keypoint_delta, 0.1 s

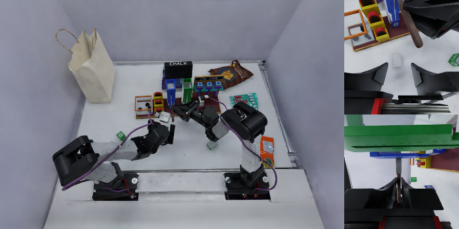R 8 816 501, -78 0 62, 0 100 -1, 12. L -43 877 402, 27 52 81, 96 -6 -28, 70. Camera 954, 0 87 49, 100 0 0

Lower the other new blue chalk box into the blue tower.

R500500500500512500500488500 L495510496498501503489491506
